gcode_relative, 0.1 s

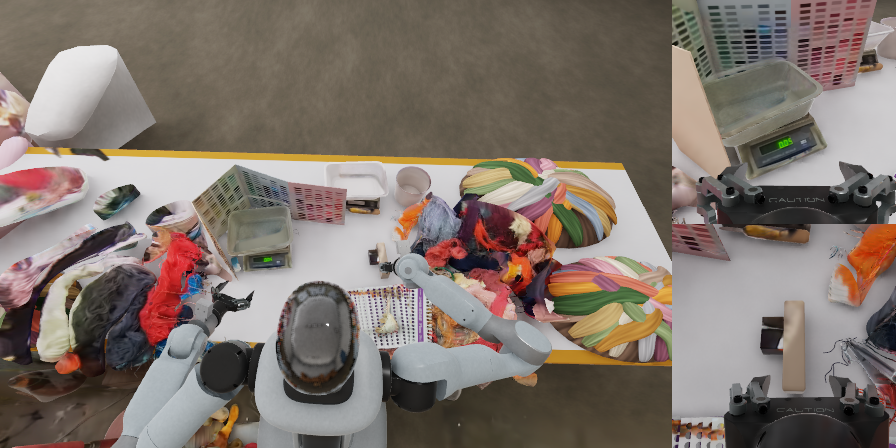R 446 -228 134, 41 7 -91, 17 -99 0, 66. L 301 316 205, 78 -24 -57, -29 -96 0, 101. Camera -94 -24 1378, 50 2 -87, 6 -100 2

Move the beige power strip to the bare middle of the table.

T1 G91 G1 X3.0 Y1.6 Z-0.1 A0.0 B0.0 C0.0 S65.3
